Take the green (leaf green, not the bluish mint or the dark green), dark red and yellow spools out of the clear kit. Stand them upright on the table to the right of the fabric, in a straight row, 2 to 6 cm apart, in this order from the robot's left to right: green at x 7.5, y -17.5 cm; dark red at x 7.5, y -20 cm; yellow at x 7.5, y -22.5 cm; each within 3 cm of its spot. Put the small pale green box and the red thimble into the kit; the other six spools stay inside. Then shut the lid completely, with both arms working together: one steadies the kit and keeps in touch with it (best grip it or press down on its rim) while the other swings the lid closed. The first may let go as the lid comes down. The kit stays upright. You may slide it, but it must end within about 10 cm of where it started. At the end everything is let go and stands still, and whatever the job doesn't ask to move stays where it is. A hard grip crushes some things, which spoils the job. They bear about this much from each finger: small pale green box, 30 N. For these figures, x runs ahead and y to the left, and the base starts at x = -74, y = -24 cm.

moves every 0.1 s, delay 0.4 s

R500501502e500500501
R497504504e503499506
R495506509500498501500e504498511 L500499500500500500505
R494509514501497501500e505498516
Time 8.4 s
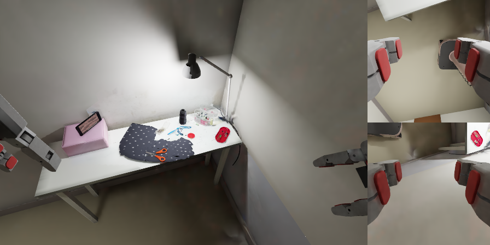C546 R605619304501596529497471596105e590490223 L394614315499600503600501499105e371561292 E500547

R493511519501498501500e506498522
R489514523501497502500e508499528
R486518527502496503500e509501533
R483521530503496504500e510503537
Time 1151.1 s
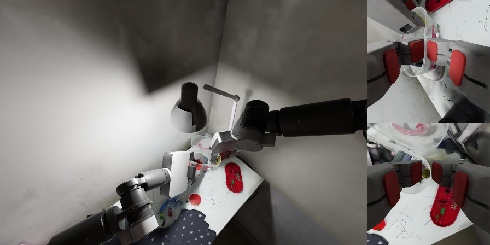C547 R541681360494597524599502517019e586552298 L520677349553566554489568427008e423621254 E500547

hold
hold
hold
R500500500500500500505
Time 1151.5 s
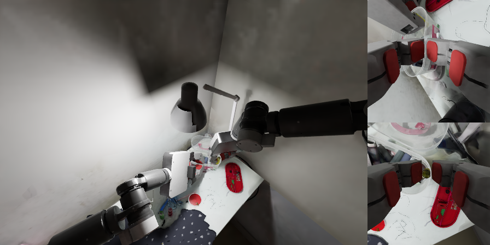C547 R541682360494597524599502517019e585552298 L520677349553566554489568427008e423621254 E500547

R500500500500500500505
hold
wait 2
L500500501
L501500502
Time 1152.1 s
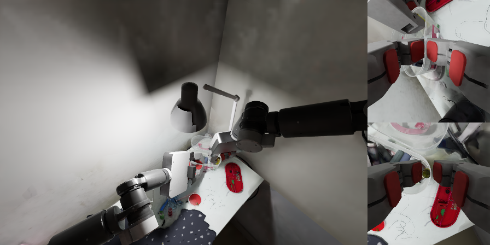C547 R541682360494597524599501517023e585552298 L520677349553566554489568427008e423621254 E500547

hold
L500499501
L500499502
hold
L500500502
L501500502
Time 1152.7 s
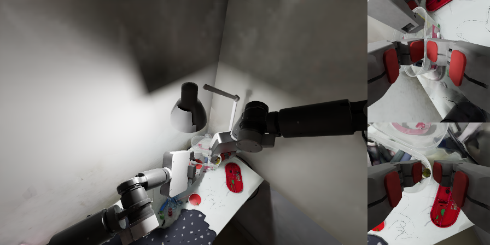C547 R541682360494597524599501517023e585552298 L520677350553566554489568427008e423620254 E500547

hold
hold
hold
hold
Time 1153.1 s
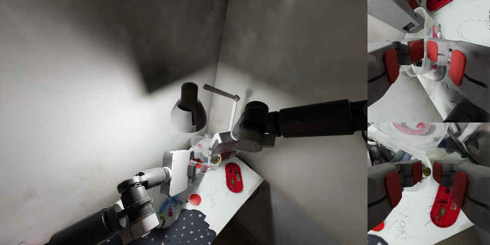C547 R541682360494597524599501517023e585552298 L520677350553566553489568427008e423620255 E500547

hold
R500500500500502500500
R500500499501504500500
R500500498501504500500
R501500499501504500500
R500500500501505500500
R500500499501505500500
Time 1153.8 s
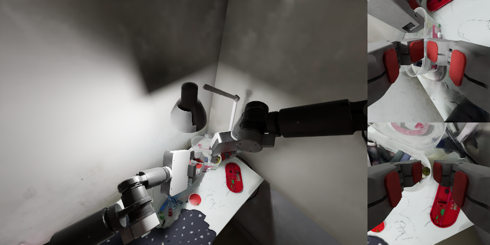C547 R542682361495597525599501514023e585552298 L521677351553566553489568427008e423620255 E500547

R500501499501505500500
R501500499501505499500
R500500499501505500500
R500501499501505500500
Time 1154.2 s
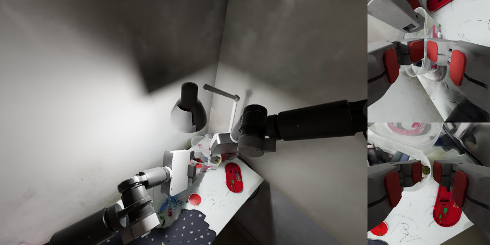C547 R542682360497596526600502508023e584551298 L521677351553566553489568427008e423620255 E500547

R501501499501505500500
R500500499501504500500
R500500499501504500500
R501500499501505500500
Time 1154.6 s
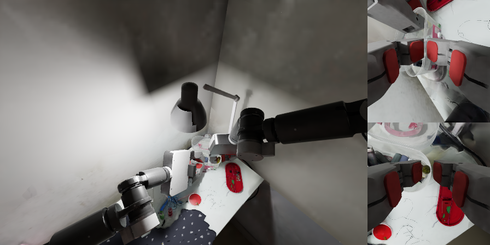C547 R542682360499596528600501500023e582550297 L521677351553566553489568427008e423620255 E500547

R501500499501505499500
R500501499501505499500
R499500499501505500500
R500500498501505500500
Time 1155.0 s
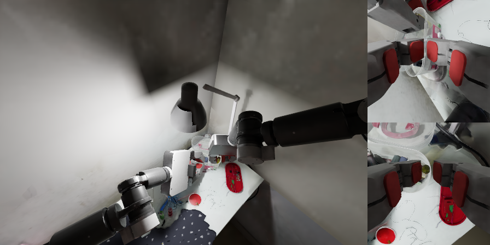C547 R542682359501596529600502493023e581550297 L521677351553566553489568427008e423620255 E500547

R500500499501505500500
R500500500501504500500
hold
hold
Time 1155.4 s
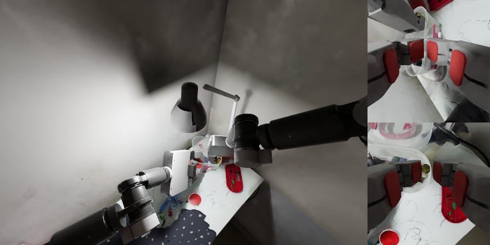C547 R543683358503595530599501486023e578550296 L521677351553566553489568427008e423620255 E500547

hold
hold
R500499500
R500498500
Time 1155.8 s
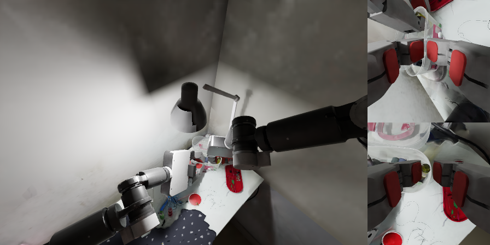C547 R543683358505595531598501482023e577550296 L521677351553566553489568427008e423620255 E500547

R500497500
R501496500
R501496500
R500497500
R500497500
R500497500
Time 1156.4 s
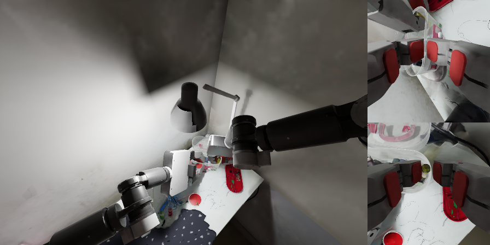C547 R543682359505595531598501482023e577549296 L521677351553566553489568427008e423620255 E500547

hold
hold
hold
hold
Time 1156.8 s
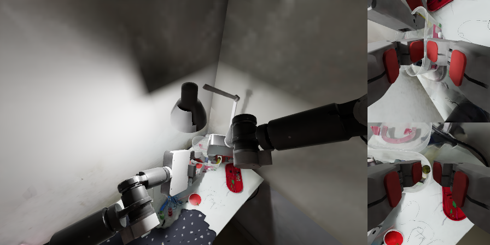C547 R542680359505595532598501482023e577548295 L521677351553566553489568427008e423620255 E500547

R500501500
R500502500
R500502500
R499502500
R499502500
R499503500
R500503499
R500503499
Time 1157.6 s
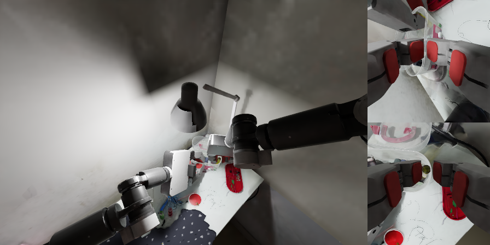C547 R542681358505595531598501482023e577548295 L521677351553566553489568427008e423620255 E500547

hold
R501501500
hold
R501500500
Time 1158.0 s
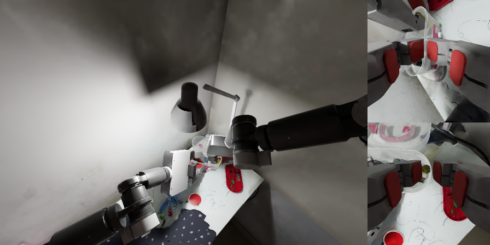C547 R542682358505595531598501481023e577549295 L521677351553566553489568427008e423620255 E500547

R502500500
hold
hold
hold
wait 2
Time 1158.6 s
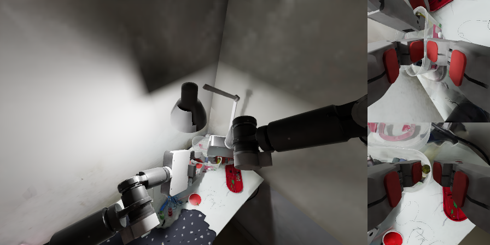C547 R543682358505595531598501482023e577549296 L521677351553566553489568427008e423620255 E500547

R501500499
hold
R502500500
hold
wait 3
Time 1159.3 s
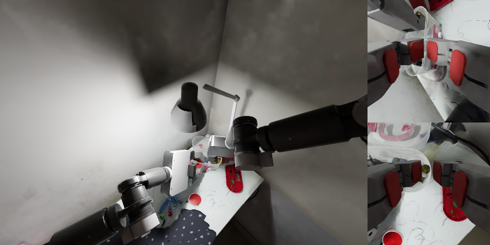C547 R543682358504595531598501482023e577549296 L521677351553566553489568427008e423620255 E500547

R500499500
R500498500
R500497500
R500497500
R500498500
R500498500
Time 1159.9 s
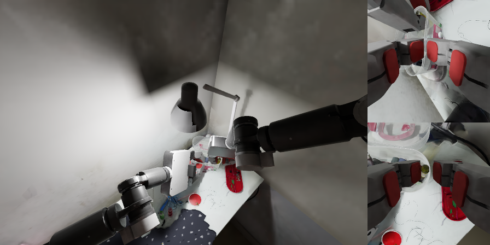C547 R543682358504595531598501482023e577548296 L521677351553566553489568427008e423620255 E500547

hold
hold
hold
hold
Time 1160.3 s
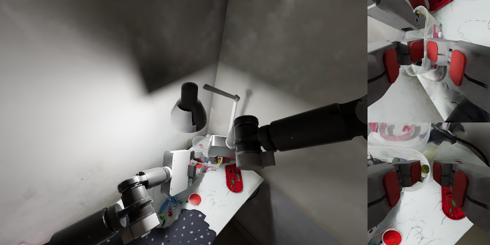C547 R543681358505595531598501482023e578548296 L521677351553566553489568427008e423620255 E500547

R500498500
R500496500
R500496500
R500497500
R500497500
R500496500
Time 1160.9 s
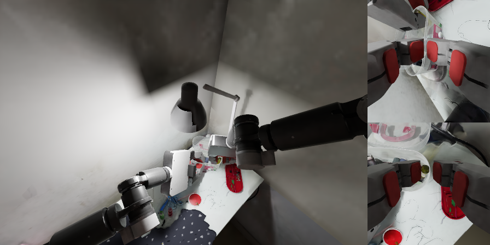C547 R543681358504595531598501482023e578547295 L521677351553566553489568427008e423620255 E500547

R500498501
hold
hold
hold
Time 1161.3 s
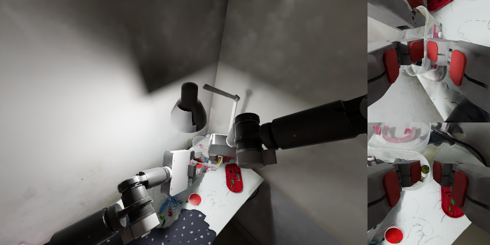C547 R543679357504595531598501482023e578546295 L521677351553566553489568427008e423620255 E500547

hold
R500499500
R500498500
R500497500
R500497500
R500497500
R500497500
hold
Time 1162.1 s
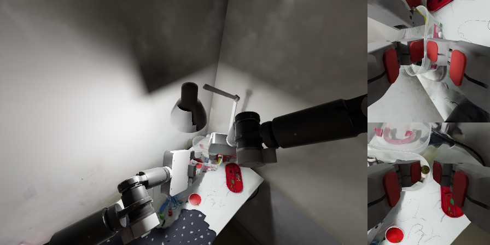C547 R543678358504595531598501482023e578545295 L521677351553566553489568427008e423620255 E500547

hold
hold
hold
hold
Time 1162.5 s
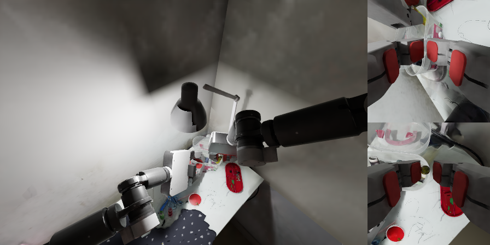C547 R543677358505595531598501482023e578545295 L521677351553566553489568427008e423620255 E500547

R500499500
R500498500
R501498500
hold
R500499500
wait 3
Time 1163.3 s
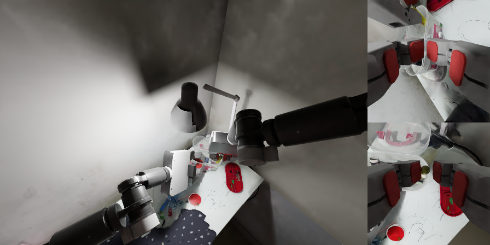C547 R543676358505595531598501482024e579544295 L521677351553566553489568427008e423620255 E500547

hold
R500499500500500500490
R500499500500500500490
hold
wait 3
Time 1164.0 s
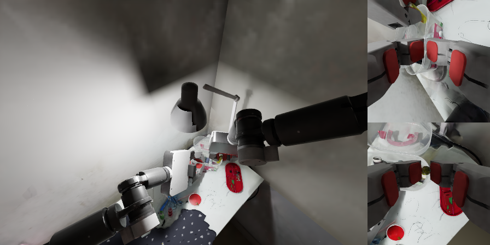C547 R544676358505595531598501482014e579544295 L521677351553566553489568427008e423620255 E500547

hold
hold
hold
hold
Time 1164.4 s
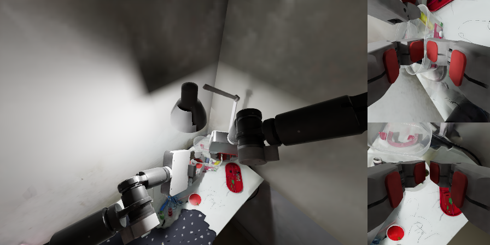C547 R544676358505595532598501482013e579544295 L521677351553566553489568427008e423620255 E500547

hold
R500500500500500500510
R500500500500500500510
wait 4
R500498500
R499495500
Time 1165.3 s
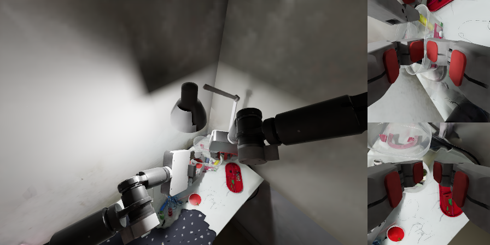C547 R544675359505595532598501482022e579544295 L521677351553566553489568427008e423620255 E500547

R500494500
R500493500
R500493501
R500494501
R500497500
hold
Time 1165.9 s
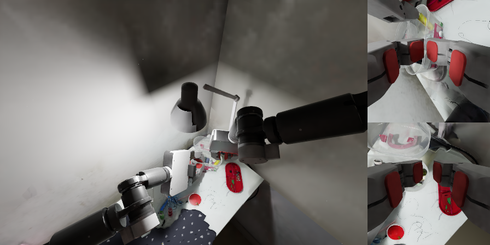C547 R544674358505595532598501482022e579543295 L521677351553566553489568427008e423620255 E500547

hold
hold
R500499501500500500495
R500500501500500500495
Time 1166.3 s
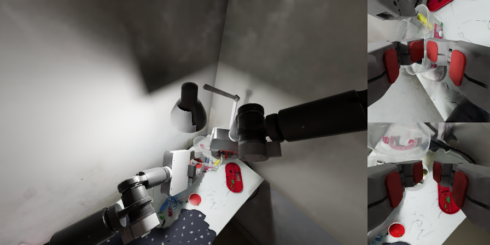C547 R544672358505595532598501482022e579541295 L521677351553566553489568427008e423620255 E500547

hold
hold
hold
hold
hold
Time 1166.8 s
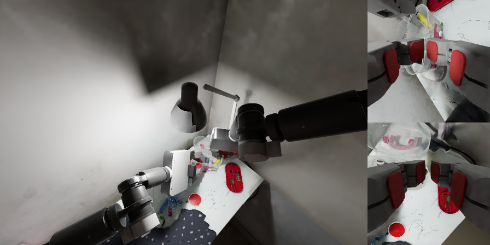C547 R544672358505595531598501482017e579541295 L521677351553566553489568427008e423620255 E500547

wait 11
R500500500500500500506
R500500499500500500506
hold
hold
hold
hold
hold
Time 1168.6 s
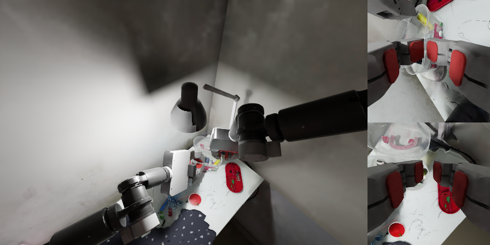C547 R544672358505595531598501482023e579541295 L521677351553566553489568427008e423620255 E500547

hold
hold
hold
R500500500500500500495
R500500500500500500495
R500500500500500500495
R500500501500500500495
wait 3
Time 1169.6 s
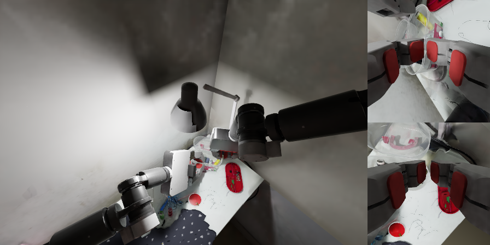C547 R544672358505595531598501482016e579541295 L521677351553566553489568427008e423620255 E500547

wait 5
R500500500500500500511
R500500500500500500511
hold
hold
hold
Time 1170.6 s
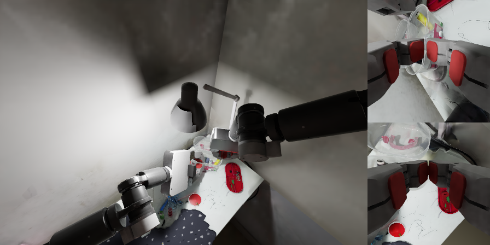C547 R544672358505595531598501482017e579541295 L521677351553566553489568427008e423620255 E500547

hold
hold
hold
hold
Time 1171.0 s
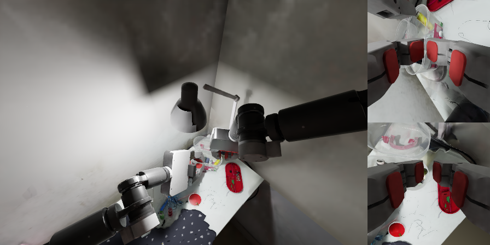C547 R544672358505595531598501482023e579541295 L521677351553566553489568427008e423620255 E500547

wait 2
R500500500500500500495
R500500500500500500495
R500499500500500500495
R500500500500500500495
R500500500500500500495
R500500500500500500495
R500500500500500500496
R500500500500500500495
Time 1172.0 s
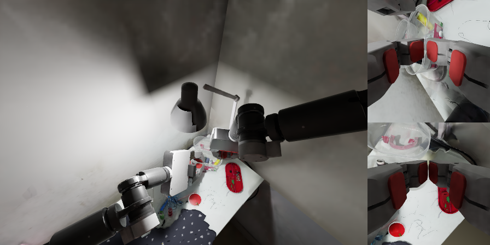C547 R544672358505595531598501482013e579541295 L521677351553566553489568427008e423620255 E500547

hold
hold
hold
R500500500500500500509
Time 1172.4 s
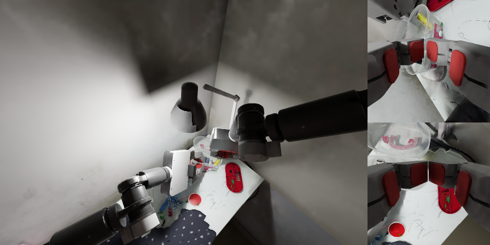C547 R544672358505595531598501482000e579541295 L521677351553566553489568427008e423620255 E500547

hold
hold
hold
hold
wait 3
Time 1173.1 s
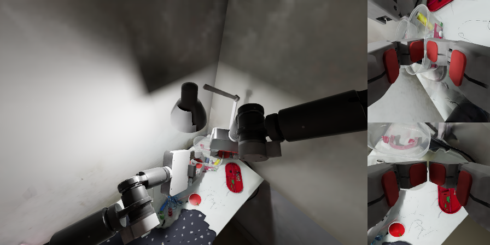C547 R544672358505595531598501482001e579541295 L521677351553566553489568427008e423620255 E500547

hold
hold
hold
hold
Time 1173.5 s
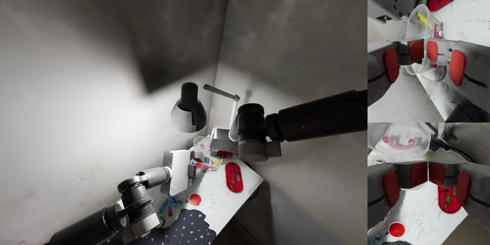C547 R544672358505595531598501482001e579541295 L521677351553566553489568427008e423620255 E500547

hold
R500500500500500500523
R500500500500500500523
R500499500500500500506
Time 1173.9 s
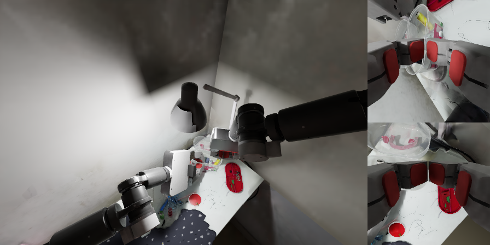C547 R544672358505595531598501482001e579541295 L521677351553566553489568427008e423620255 E500547

hold
hold
hold
hold
